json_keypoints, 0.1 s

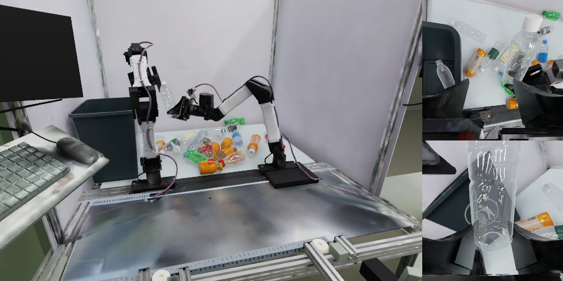R 263 192 271, 45 89 10, 76 -33 -57, 55. L 266 291 391, 77 -15 -62, 1 -97 25, 86. Camera -994 251 608, 91 -19 -37, -22 -98 -2
{"right": {"points": [208.7, 85.6, 259.2, 234.6, 204.3, 291.8, 291.4, 179.8, 249.4]}, "left": {"points": [173.3, 309.5, 464.7, 266.4, 240.2, 403.7, 265.5, 342.6, 377.4]}}

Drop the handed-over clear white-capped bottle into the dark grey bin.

{"right": {"points": [208.7, 85.6, 259.2, 249.7, 197.8, 280.5, 276.3, 186.3, 260.7]}, "left": {"points": [180.2, 291.8, 462.3, 269.5, 208.1, 414.8, 280.2, 307.8, 378.8]}}
